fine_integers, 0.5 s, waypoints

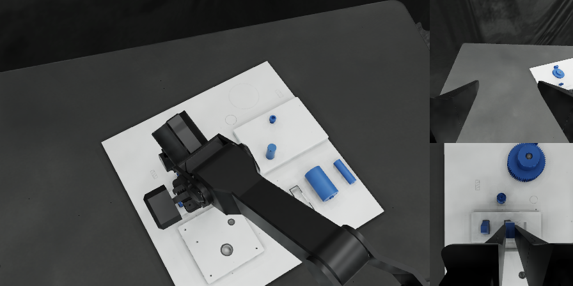R 419 -66 40, 32 9 -94, 26 -96 0, 9. L 354 252 291, 78 -1 -63, -1 -100 0, 86. Camera 156 -34 759, 43 -11 -90, -26 -97 -1
41916,-6607,3966,-30241,-4073,-5219,935,35398,25211,29128,28316,-71,13467,8596

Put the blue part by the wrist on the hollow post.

41867,-6590,3158,-30329,-4003,-5243,510,35385,25191,29130,28301,-64,13464,8600
